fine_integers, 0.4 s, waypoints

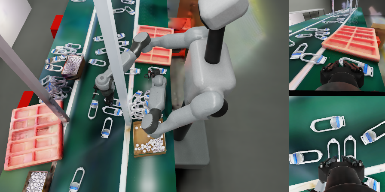R 558 2 54, 0 0 -100, -20 -98 0, 20. L 284 -328 56, 22 -81 -54, -96 -26 0, 17. Camera 306 632 1272, 1 -51 -86, -100 -3 0
55847,241,5449,31247,-3153,-63,1955,28422,-32777,5562,18555,-14174,10229,1748

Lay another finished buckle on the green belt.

55974,141,7022,31239,-3206,-26,2050,28404,-32789,5546,18542,-14178,10221,304
